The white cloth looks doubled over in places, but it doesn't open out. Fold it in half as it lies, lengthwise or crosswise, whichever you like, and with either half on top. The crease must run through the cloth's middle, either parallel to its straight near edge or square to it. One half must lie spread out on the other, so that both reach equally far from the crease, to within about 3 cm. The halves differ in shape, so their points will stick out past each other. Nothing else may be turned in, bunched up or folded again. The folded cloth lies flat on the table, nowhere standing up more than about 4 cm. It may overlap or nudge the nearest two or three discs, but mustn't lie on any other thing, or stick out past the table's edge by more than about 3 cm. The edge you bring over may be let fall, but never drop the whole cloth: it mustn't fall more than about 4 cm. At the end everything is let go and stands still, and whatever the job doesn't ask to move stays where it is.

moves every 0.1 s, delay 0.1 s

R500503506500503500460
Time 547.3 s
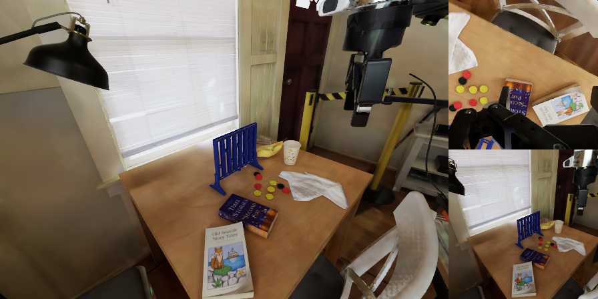C528 R558533330506600501461503408088e665462285

R500507512500505500460
R500516530500513500460
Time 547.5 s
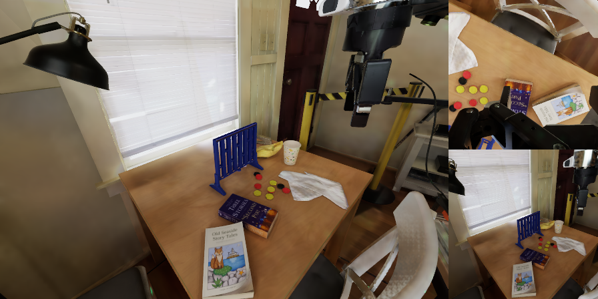C528 R558533331506600501460503408082e665462285

R499525547501520501464
R498537565501527501472
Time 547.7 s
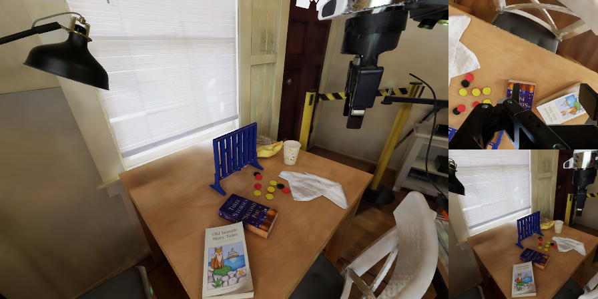C528 R558535334506600500455503411063e664462285

R498544576501532501481
R498549581501534500491
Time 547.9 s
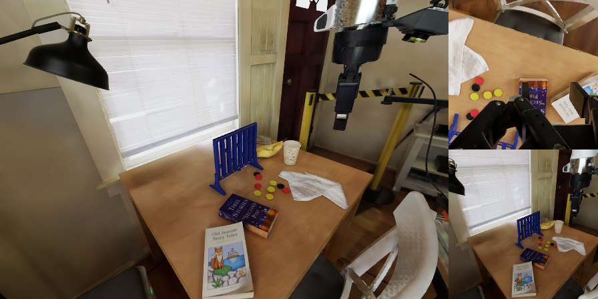C528 R559540343505600500443503418045e661462287

R498551582502536500500
R497553581502536499500
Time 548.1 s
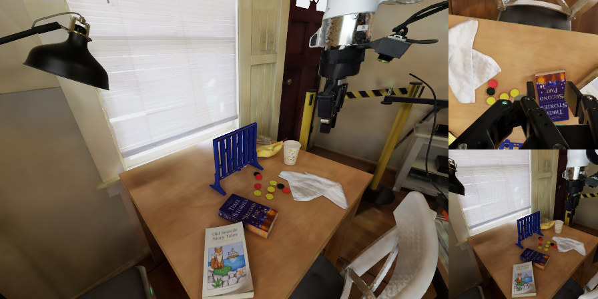C528 R559547355504600499430502429039e656461290

R495552580502536499500
R494552579502536500500
